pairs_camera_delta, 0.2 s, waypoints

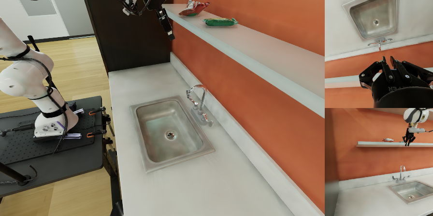R 35 -291 582, 45 63 64, -8 -68 73, 24. Camera 778, -1 -72 -69

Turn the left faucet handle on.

position x=-18 y=+65 z=+77 rotation rx=+0.3 ry=+0.3 rz=-1.1 grip=-24
